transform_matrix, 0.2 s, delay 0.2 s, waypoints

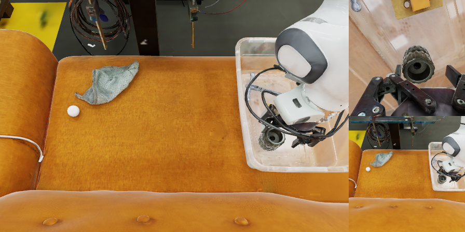R 508 389 64, 6 -4 -100, 51 86 -1, 83. Camera 730 95 657, -44 0 -90, 1 100 0
matrix: -0.857 0.511 0.059 0.508 0.509 0.859 -0.041 0.389 -0.072 -0.005 -0.997 0.064; gripper: 0.083

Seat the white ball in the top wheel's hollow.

matrix: -0.864 0.500 0.052 0.501 0.498 0.865 -0.057 0.375 -0.073 -0.023 -0.997 0.161
